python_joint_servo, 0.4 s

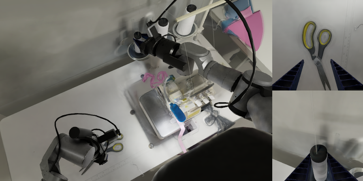R joints -51 -43 48 -54 12 -3 -15, 676 -225 215, 90 33 -28, 34 -94 0, 36. L joints -29 43 -41 -106 51 79 127, 302 135 64, 2 -26 -97, -100 -5 0, 67. Camera 161 42 924, 35 -18 -92, -45 -89 0
right.servo_j([-0.891, -0.749, 0.842, -0.943, 0.201, -0.055, -0.265])
right.gripper.move(0.036)
left.servo_j([-0.509, 0.748, -0.713, -1.841, 0.890, 1.378, 2.224])
left.gripper.move(0.067)

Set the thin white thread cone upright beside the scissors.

right.servo_j([-0.961, -0.893, 0.979, -1.125, 0.120, 0.051, -0.173])
right.gripper.move(0.000)
left.servo_j([-0.509, 0.749, -0.711, -1.843, 0.890, 1.378, 2.224])
left.gripper.move(0.068)
